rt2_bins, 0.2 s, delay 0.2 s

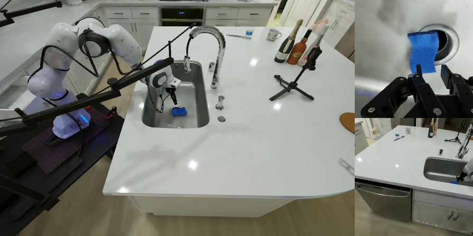R 525 -401 -126, 12 -20 -97, 68 73 -6, 35. Camera -209 -915 705, 55 37 -75, 56 -83 0

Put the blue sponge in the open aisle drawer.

0 133 120 100 137 133 131 0
